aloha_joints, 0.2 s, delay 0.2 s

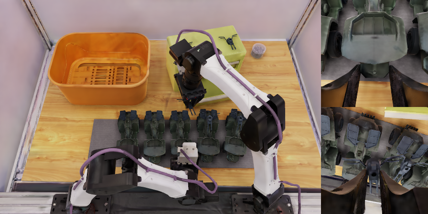R joints 37 116 116 -79 1 21, 310 -66 170, 15 9 -99, 27 -96 -4, 17. L joints -89 117 70 -41 -66 -88, 148 -42 42, 91 2 -41, 2 -100 -2, 42. Camera -183 21 969, 51 2 -86, 1 -100 -1
[-1.548, 2.047, 1.218, -0.722, -1.154, -1.537, 0.50, 0.641, 2.030, 2.032, -1.385, 0.010, 0.368, 0.20]

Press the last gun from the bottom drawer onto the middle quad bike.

[-1.548, 2.046, 1.218, -0.722, -1.154, -1.537, 0.34, 0.756, 2.061, 2.014, -1.371, 0.138, 0.713, 0.00]
